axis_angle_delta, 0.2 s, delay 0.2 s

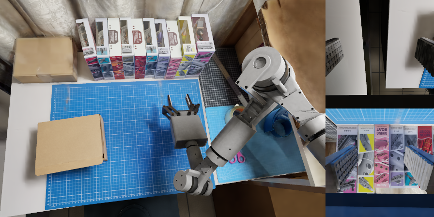R 461 -211 110, 89 -2 -46, 3 100 0, 60. L 377 432 159, -1 -1 -100, 1 -100 1, 81. Camera 234 -42 775, 28 -16 -95, -12 -98 13

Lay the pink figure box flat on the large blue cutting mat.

right position: 1.8 -0.1 -0.3; rotation: -0.61 -0.14 -0.78 0.7; gripper: 6.0
